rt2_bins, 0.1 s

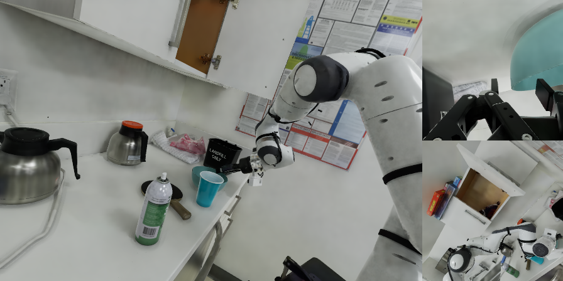R 664 -194 73, 74 30 -60, -24 95 19, 51. Camera 48 534 420, 70 -68 -22, -62 -73 30

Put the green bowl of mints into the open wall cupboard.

0 130 129 126 128 128 128 104
